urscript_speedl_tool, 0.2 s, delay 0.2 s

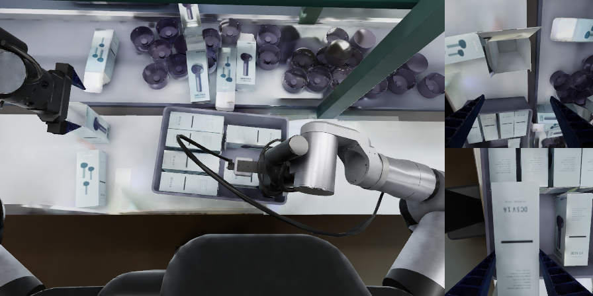R 123 711 105, -26 96 2, 9 0 100, 61. L -358 638 274, 2 99 17, 7 -17 98, 100. Camera 884, 3 97 25, 100 -3 0

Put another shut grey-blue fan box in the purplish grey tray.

speedl(in_tool([0.000, 0.000, 0.000, 0.00, 0.00, 0.00]), a=5) # right
rq_move(113) # right
speedl(in_tool([0.062, -0.006, -0.010, 0.23, 0.06, -0.14]), a=5) # left
rq_move(7) # left
